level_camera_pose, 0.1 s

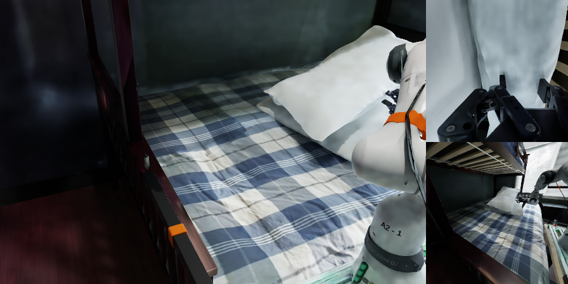R 694 576 1367, -44 -9 89, -21 -96 -20, 45. Camera 856, 0 50 87, 100 0 0
R674644592456491589479404480045

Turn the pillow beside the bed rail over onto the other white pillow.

R672646590455497589477404485060
